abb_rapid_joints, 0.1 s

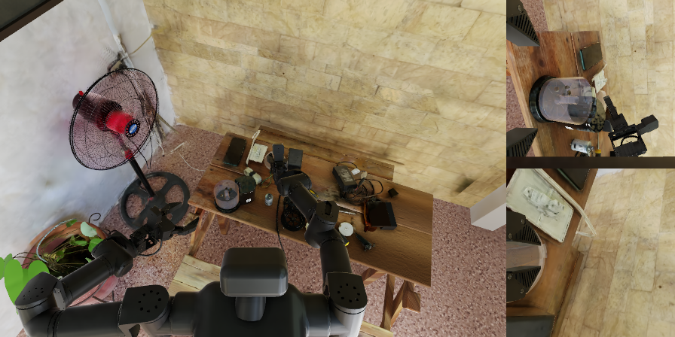R joints -65 -10 74 -32 -77 12 -17, 783 -121 37, 82 8 -57, 9 -100 0, 26. L joints -80 98 -115 -124 64 -8 -6, 423 247 140, 70 -58 -42, -64 -77 0, 99. Camera -98 0 1244, 55 -1 -83, 0 -100 1
T_ROB_R: MoveAbsJ [-65.3,-9.6,74.3,-31.9,-76.6,12.3,-17.2], vmax, fine, tool0;
T_ROB_R: g_MoveTo 26.5;
T_ROB_L: MoveAbsJ [-80.0,98.1,-114.6,-124.3,63.9,-8.5,-6.0], vmax, fine, tool0;
T_ROB_L: g_MoveTo 98.6;

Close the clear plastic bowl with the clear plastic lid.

T_ROB_R: MoveAbsJ [-65.2,-9.7,74.3,-32.1,-76.8,12.6,-17.1], vmax, fine, tool0;
T_ROB_R: g_MoveTo 0.0;
T_ROB_L: g_MoveTo 97.9;
